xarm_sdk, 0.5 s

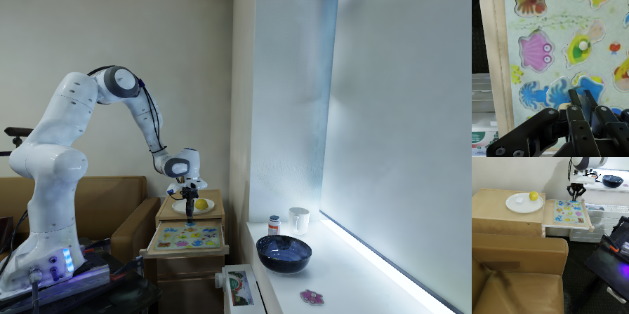R 516 -22 60, -2 3 -100, 75 66 0, 11. Camera -204 -851 506, 79 60 -13, 61 -79 0
arm.set_servo_cartesian([515.6, -22.5, 59.9, 180.0, -2.1, 131.6])
arm.set_gripper_position(106)

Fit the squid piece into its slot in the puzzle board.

arm.set_servo_cartesian([506.9, -83.2, 4.3, 180.6, -1.2, 109.2])
arm.set_gripper_position(2)
